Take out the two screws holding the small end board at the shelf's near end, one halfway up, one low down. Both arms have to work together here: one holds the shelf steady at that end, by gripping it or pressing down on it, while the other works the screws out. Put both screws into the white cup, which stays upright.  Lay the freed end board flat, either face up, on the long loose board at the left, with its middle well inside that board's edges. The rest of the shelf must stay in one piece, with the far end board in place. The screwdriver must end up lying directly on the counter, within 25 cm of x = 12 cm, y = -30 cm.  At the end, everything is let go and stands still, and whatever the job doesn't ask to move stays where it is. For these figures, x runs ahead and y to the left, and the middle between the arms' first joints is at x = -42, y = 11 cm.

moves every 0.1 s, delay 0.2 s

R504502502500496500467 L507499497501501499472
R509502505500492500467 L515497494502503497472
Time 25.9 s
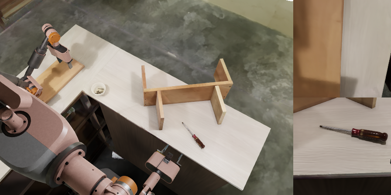C561 R533804348553540575582500443078e460774217 L373802481502600500584498445078e332781434

R518505509500485499485 L529494487503506495489
R526507512501479499500 L541492482504508493500
R532512515500472499500 L553489477505511491500
R524509508499481498500 L535493485503507494500
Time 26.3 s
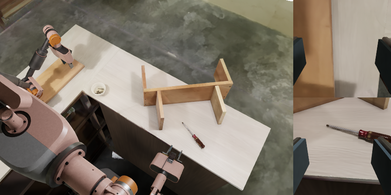C561 R538807351537539585591502459047e487766212 L382800477508600504579496439052e335782432

R509506515500484498500 L538492482504507493500
R511507511500485499500 L527494488503505495500e501499502
R525505496498491498500 L514497493501503498500e495498507
R540510497498483497500 L525495490503506496500
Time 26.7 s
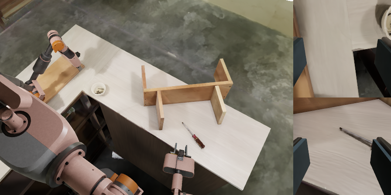C561 R542810358514537592599503484047e529746215 L398797470518598507572492431052e340782429

R541513510499471497500 L551489478505510491500
R548517518500460495500e532511552 L564487471506513489500
R554526517497453496500e530531573 L563486471507513490500e512495502
R553534512493453496500e528540589 L562486470507513490500e509493507
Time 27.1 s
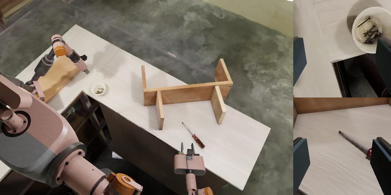C561 R554810361496531595600502503047e545739228 L412794464527596510562491422052e343782429

R549534508491461496500e523540603 L561487471507514490500
R534520507494474499500e513530587 L562487471506513489500
R519507510498486500500 L563486470506512489500e514489508
R507500507501494500500 L562486470506513490500e513486514
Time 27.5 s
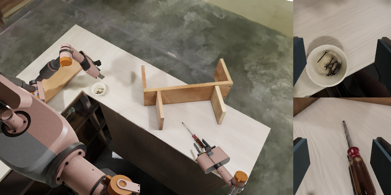C561 R570820364453538580586500551047e552749253 L437789452543589513546491411052e348779430

R502499504 L560486472507514490500
R500499501 L561486472507513490500
Re493510499 L562486470507512490500e521483507
Re492512499 L560492473506511491500e518482509
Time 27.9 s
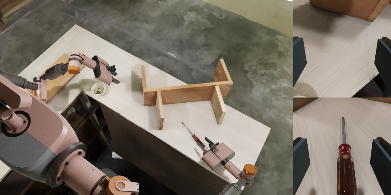C561 R572820366449538577583500556047e552753265 L462784441558581511527494404052e355775432

R500497502 L557499477505511492500
L548508484503507494500
R500501498 L540513488502505495500
Re493510500 L526515494501502498500e508493501
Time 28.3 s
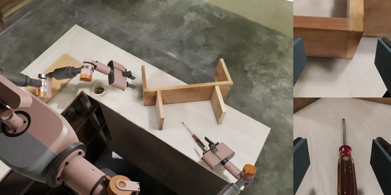C561 R572820366448537577583500556047e551755265 L485782433569572508513499401052e362770432

Re493510501 L516514498e505493505
L508507499
L503501500
L501499499
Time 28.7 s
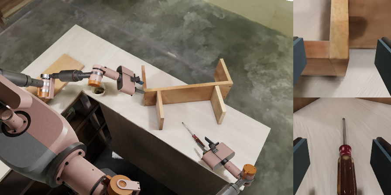C561 R572820366448537577583499556047e550757265 L492788431569572508511500401052e365768432

L501499499
L502499499
L502499499
hold
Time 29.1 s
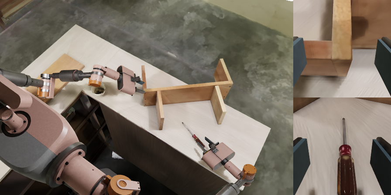C561 R572820366448537577583499556047e550757265 L492788431570571508511500401052e365768432

hold
R500503502 L503501499
R500506503 L506503500
R499512505 L510506500
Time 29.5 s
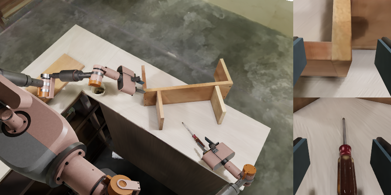C561 R572820366449537577583500556047e549758267 L493788431570571508511500401052e366768431

R499517507 L513508501
R499521507 L516511501
R499522508 L517513501500500499500
R499520506 L516513501e507494500
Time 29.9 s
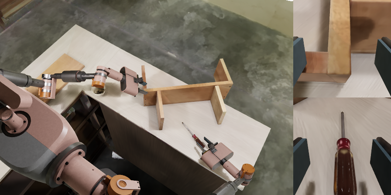C561 R572827368449537577583499556047e548760273 L498792431570571507511500401052e368767430

R499517505 L514513502e507493501
R499513502 L511511502
R499509502 L509509501
R500506501e495502521 L506506500
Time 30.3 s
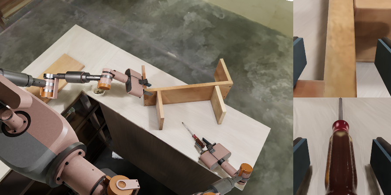C561 R571834370448537577583500556047e546762284 L504797432570571508511500401052e371765429

R500504501e496501520 L504505500
R500500502 L502502500
hold
hold
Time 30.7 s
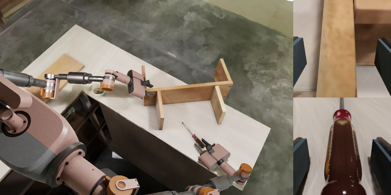C561 R571836370448538577583500556047e545763290 L505798432571570507511500401052e372764429

hold
hold
R500500500499500500460e500498505 L500500500500500500460
R500500500499500500460e500499505 L500500500500500500460
R501498503501500501473 L500501500500500500468
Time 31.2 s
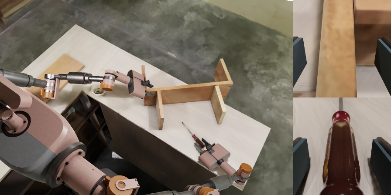C561 R571836370448539576583500556027e544763291 L505798432571570507511500401033e372764428

R500499501501500501479 L500500500500500500480
R499500501499500501479e501501492 L500500500500500500480
R498501499500500501479e501504486 L500500500500500500480
R498502496
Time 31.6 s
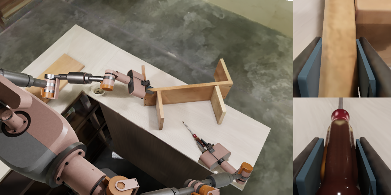C561 R572835371449537577583501555022e544762294 L505798432571570508511500401021e372764428

hold
hold
hold
hold
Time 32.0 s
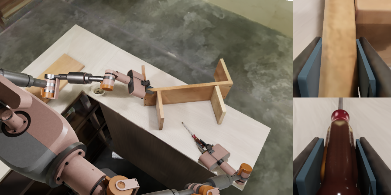C561 R571836370448537577583500556022e544763292 L505798432571570508511500401021e372764428

hold
hold
hold
R499496499500501500490
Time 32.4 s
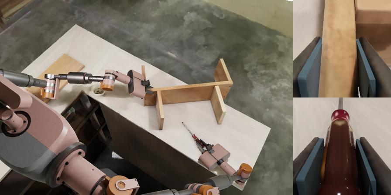C561 R571836370448537577583500556022e544763289 L505798432571570508511500401021e372764428

R497491498500502500490
R491488492500508499490
R486487488500514499490
R475489480500521498490
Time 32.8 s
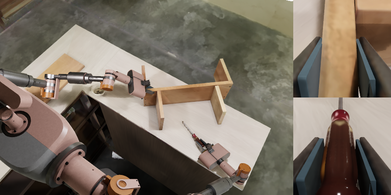C561 R570833371453538580586501550022e543764272 L505798432571570508511500401021e372764428

R470492476500527499490
R465498474500527499490
R467503476500526500490
R474507481500520500490
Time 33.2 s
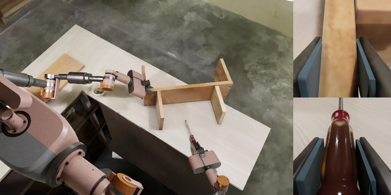C561 R561830363486538591599499516022e534763237 L505798432571570508511500401021e372764428

R480510486500514501490
R491511494500507501490
R495511498
R499508500
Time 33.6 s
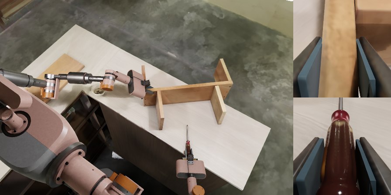C561 R553833357505538592600500495022e525761223 L505798432571570508511500401021e372764428

R500505500
R499503500
hold
hold
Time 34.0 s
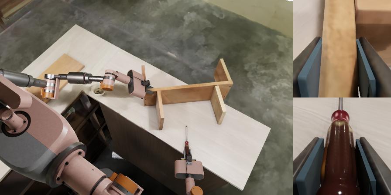C561 R554835358505538592600499494022e523763224 L505798432571570508511500401021e372764428

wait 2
R500500500500501500514
R500500500500501500512
R500500500500500500506
hold
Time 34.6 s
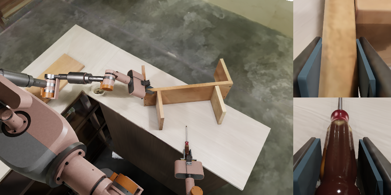C561 R554836357506538592600500494036e523763224 L505798432571570508511500401021e372764428

hold
hold
R500500500502500500500
R500500500505500499500
R501500500510501500500
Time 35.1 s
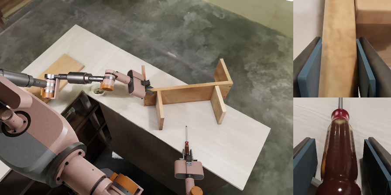C561 R553835358506537593600499494035e521765224 L505798432571570508511500401021e372764428

R501499500515501500500
R501500499517501501500
R502500499517502501500
R502500499513502500500
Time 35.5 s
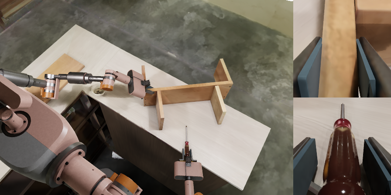C561 R553835358505520598600498495035e511774228 L505798432571570508511500401021e372764428

R501500500509501501500
R501500500504501500500
hold
hold
